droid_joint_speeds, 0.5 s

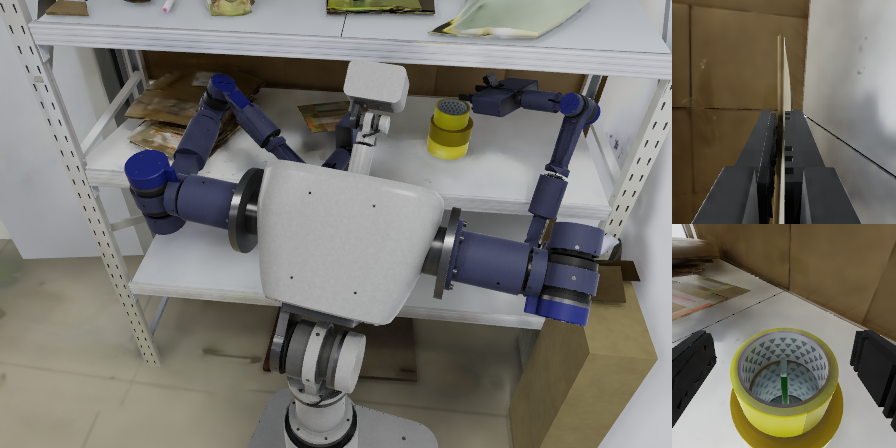R joints -4 85 97 -103 59 92 -33, 762 -156 207, 51 80 -32, 84 -54 0, 59. L joints -52 81 28 -122 -6 104 -34, 663 105 108, 99 -7 -13, -13 -7 -99, 3. Base. Camera -603 -212 981, 69 22 -69, 30 -95 0

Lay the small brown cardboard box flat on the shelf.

[0.00, 0.00, 0.00, 0.00, 0.00, 0.00, 0.00, 0.26, 0.02, -0.03, -0.07, 0.00, -0.09, -0.06, -0.03, 1.00, 0.000, 0.000, 0.000]
